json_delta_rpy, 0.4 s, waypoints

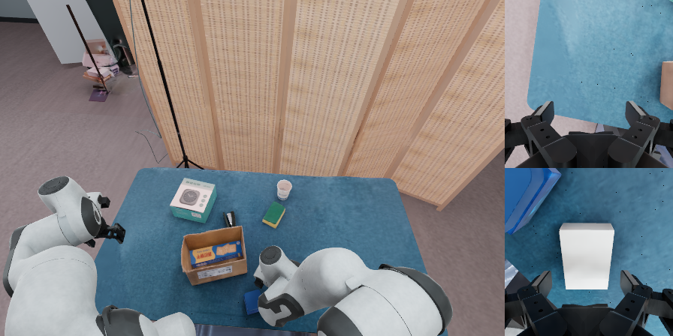R 232 -131 39, -13 -25 -96, 89 -45 0, 80. L 300 507 277, 0 0 -100, 23 -97 0, 85. Camera -48 -10 1129, 65 4 -76, 8 -100 1

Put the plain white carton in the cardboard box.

{"right": {"position": {"x": -1.2, "y": -3.2, "z": -15.1}, "rotation": {"roll": -1.4, "pitch": 0.1, "yaw": -1.0}}, "left": {"position": {"x": 0.0, "y": 0.0, "z": 0.1}, "rotation": {"roll": -0.1, "pitch": 0.1, "yaw": 0.0}}}
